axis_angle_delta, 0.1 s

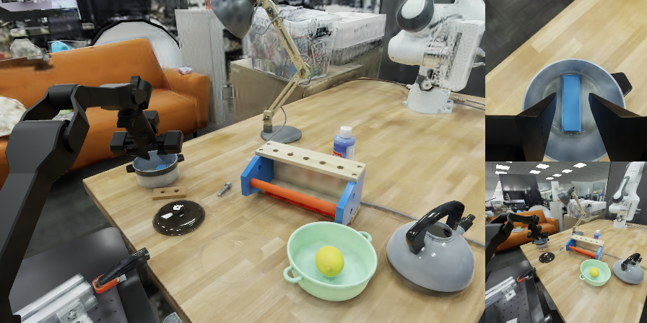R 476 394 66, 37 30 -88, 63 -78 -1, 40. Camera 96 -318 471, 63 61 -49, 68 -74 -5

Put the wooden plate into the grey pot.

position: -0.1 -0.1 1.3; rotation: 0.69 -0.73 0.00 1.0; gripper: 6.2
